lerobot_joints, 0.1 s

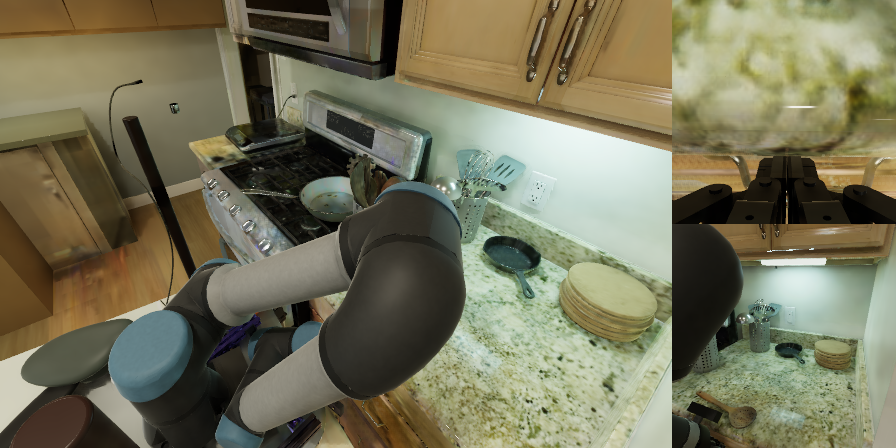R joints -231 -33 157 -236 -65 -46, 382 -96 -82, 54 0 -84, 0 -100 0, 1. Camera 72 -381 664, 47 65 -59, 81 -59 0
{"j1.pos": -231.3, "j2.pos": -33.1, "j3.pos": 157.0, "j4.pos": -235.9, "j5.pos": -64.9, "j6.pos": -46.3, "grip.pos": 1}

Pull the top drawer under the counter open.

{"j1.pos": -231.5, "j2.pos": -32.0, "j3.pos": 157.0, "j4.pos": -236.7, "j5.pos": -64.9, "j6.pos": -46.6, "grip.pos": 0}
